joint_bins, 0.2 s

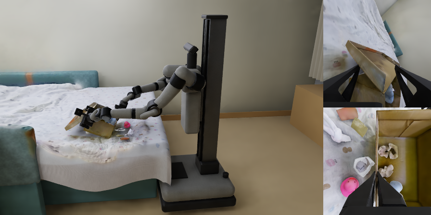R joints 3 63 -9 -133 -8 23 -51, 500 -175 292, 40 46 -80, 92 -14 38, 5. L joints -24 -19 6 -63 25 44 -26, 714 -75 361, 60 -77 -23, -36 -52 78, 89. Torso joints 292. Base. Camera 439 1676 1047, -12 -93 -34, -99 13 0

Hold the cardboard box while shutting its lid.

128 128 128 128 128 128 128 0 131 130 112 117 119 122 129 253 128 128 128 128
